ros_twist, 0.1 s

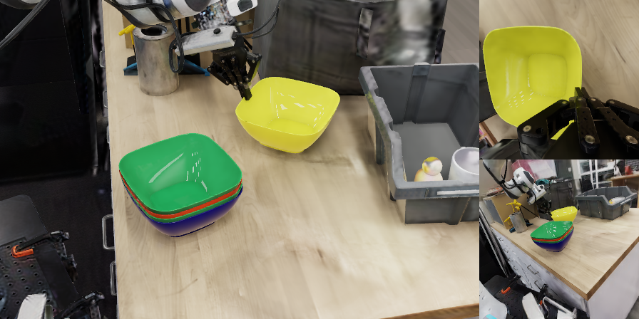R 667 102 105, 20 -32 -92, -53 76 -38, 3. Camera 36 -918 856, 41 68 -61, 86 -52 0

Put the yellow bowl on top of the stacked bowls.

twist: {linear: {x: -0.177, y: -0.045, z: 0.204}, angular: {x: 0.05, y: 0.00, z: -0.53}}
gripper: {position: 0.000}
